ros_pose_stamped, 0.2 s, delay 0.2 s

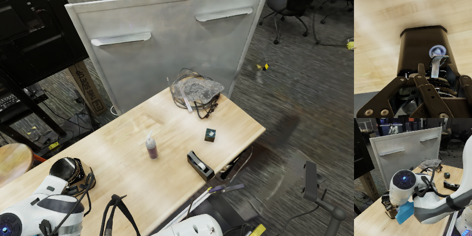R 416 215 160, 43 -15 -89, 31 95 -1, 32. Camera 7 -6 946, 42 -35 -84, -64 -77 0
pose: {position: {x: 0.4157, y: 0.2149, z: 0.1603}, orientation: {x: 0.151, y: 0.960, z: -0.040, w: 0.231}}
gripper: {position: 0.0324}

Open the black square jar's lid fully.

pose: {position: {x: 0.4231, y: 0.2152, z: 0.1662}, orientation: {x: 0.154, y: 0.960, z: -0.038, w: 0.229}}
gripper: {position: 0.0323}
